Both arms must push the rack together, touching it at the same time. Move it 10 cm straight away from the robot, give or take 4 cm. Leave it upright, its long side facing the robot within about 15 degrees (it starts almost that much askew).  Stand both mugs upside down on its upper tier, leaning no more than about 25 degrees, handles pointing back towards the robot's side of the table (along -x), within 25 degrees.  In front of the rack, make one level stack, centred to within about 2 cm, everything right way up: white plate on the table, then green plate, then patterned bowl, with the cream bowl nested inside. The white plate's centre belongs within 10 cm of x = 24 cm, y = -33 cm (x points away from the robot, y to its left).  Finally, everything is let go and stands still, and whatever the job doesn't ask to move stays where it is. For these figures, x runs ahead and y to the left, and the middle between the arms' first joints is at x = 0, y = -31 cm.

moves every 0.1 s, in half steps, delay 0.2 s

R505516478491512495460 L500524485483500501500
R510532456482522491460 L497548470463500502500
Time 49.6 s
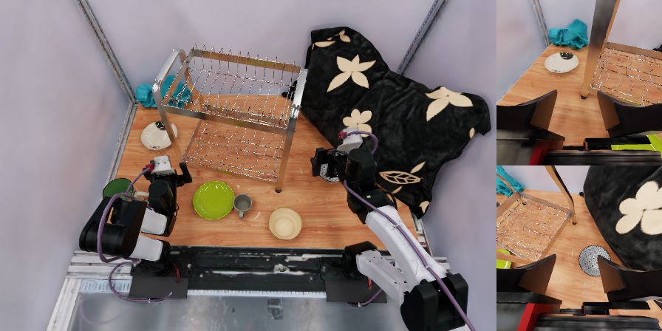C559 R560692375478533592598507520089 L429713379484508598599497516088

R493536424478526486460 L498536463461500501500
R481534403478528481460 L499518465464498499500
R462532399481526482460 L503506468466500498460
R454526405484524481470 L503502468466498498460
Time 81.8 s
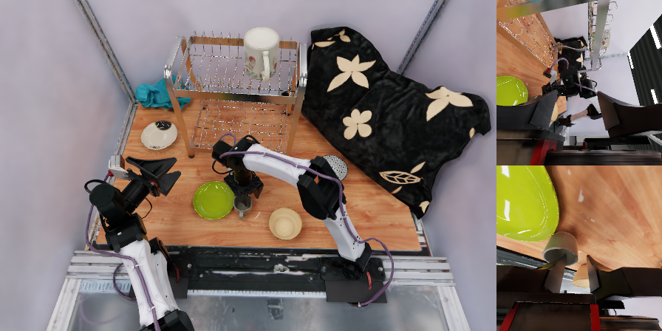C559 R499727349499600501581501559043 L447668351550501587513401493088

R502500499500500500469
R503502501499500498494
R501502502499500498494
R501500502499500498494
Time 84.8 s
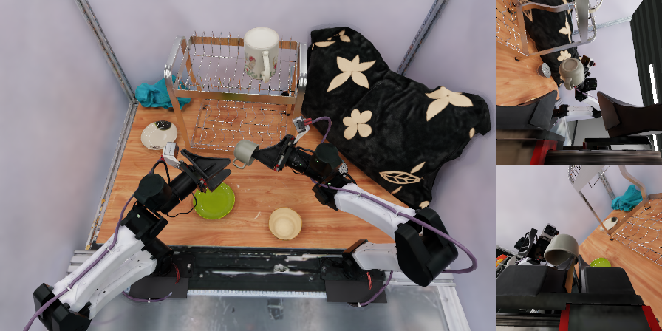C559 R501667362413488548527569567007 L484659348570494571509402482088

R498476501511500510494 L500492504
R500480500510500507494 L501496502
R500484500507500506494 L501500502
R500488500506500504494
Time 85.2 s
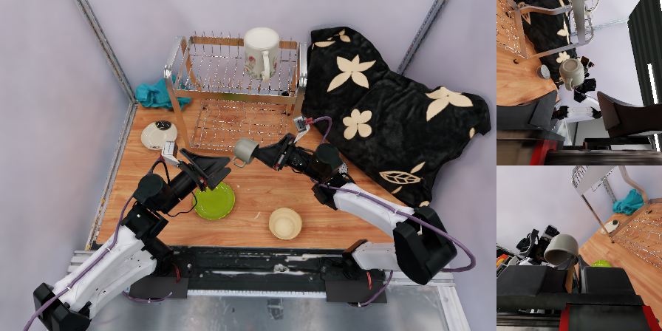C559 R500665362413484547525568569007 L484658348570491571509403480088

R500494500
hold
hold
R500504500
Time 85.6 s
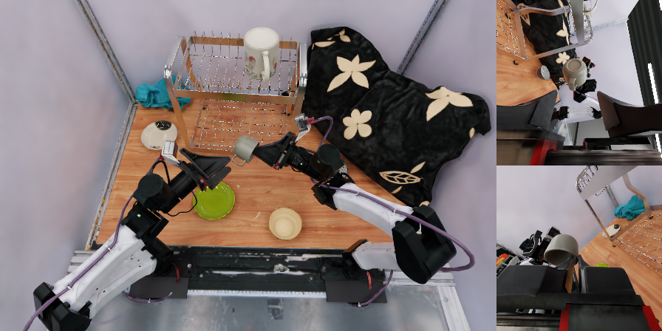C559 R500663362414480546523567571007 L484658348569491571509403479088

R500506500
R500504500
R500504500
R500504500
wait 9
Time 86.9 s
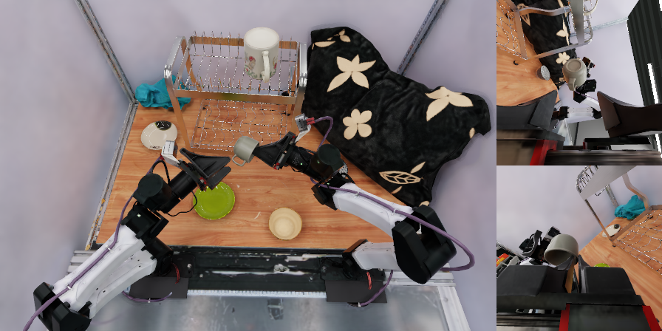C559 R500663362414481547523567571007 L484658348569491571509403479088

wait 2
L501484506516500488500
L503466512532502474500
L516480530527500477500
L528496542517500485500
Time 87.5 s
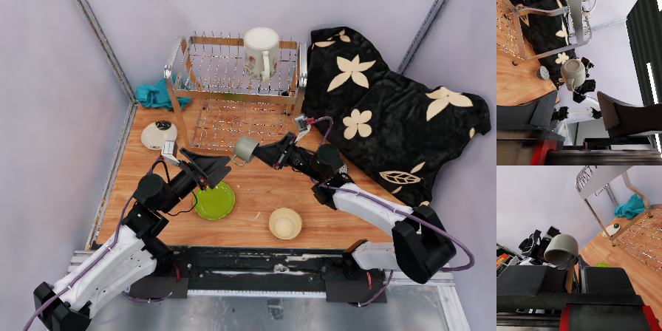C559 R500663362414481547523567570007 L485657349569486571506403475088

L534490544509500491500
L536486540506500493500
L536474534506500495500
L537462532506502495500
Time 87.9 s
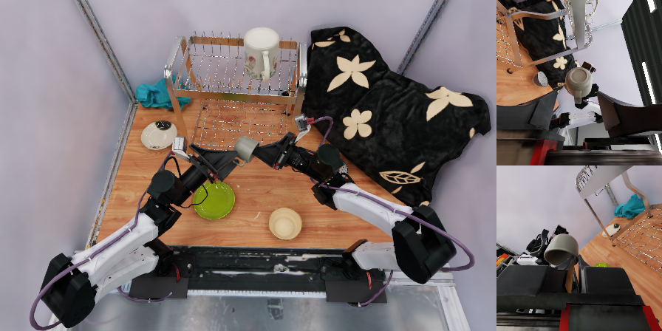C559 R500663362414481547523567570007 L491663357569485571505403475088

R499496498 L524464518506502495500
R498496496 L508472507506500495500
R498496496 L501476497506500495500
R498496496 L497478495506500495500
